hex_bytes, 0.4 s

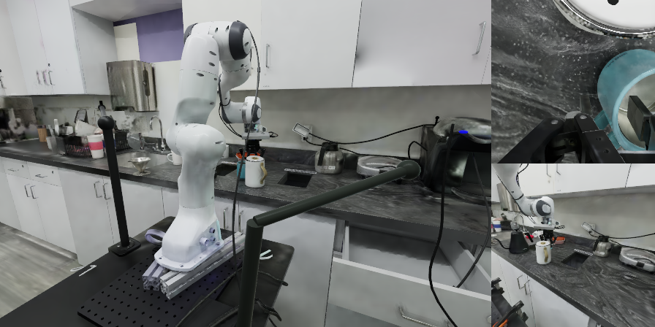R 35 318 1158, 0 100 -5, -100 0 -5, 38. Camera 389, 0 26 97, 100 0 0

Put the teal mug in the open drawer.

8058047FF8038017F5FFC
